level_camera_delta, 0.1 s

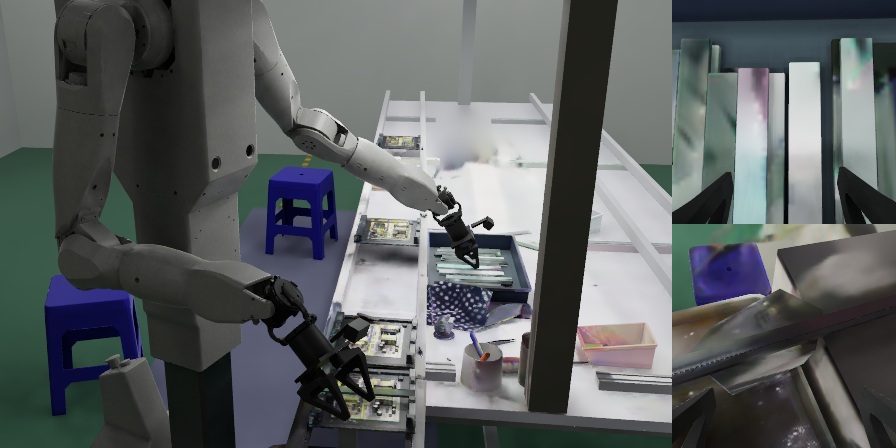R 33 699 1059, 63 64 -45, -48 -15 -87, 89. L 412 875 2079, 51 86 -1, -9 4 -100, 65. Base. Head 23 57. Camera 921, 0 34 94, 100 0 0

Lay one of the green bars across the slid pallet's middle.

R500500500 L495507497500499500502 B500500500
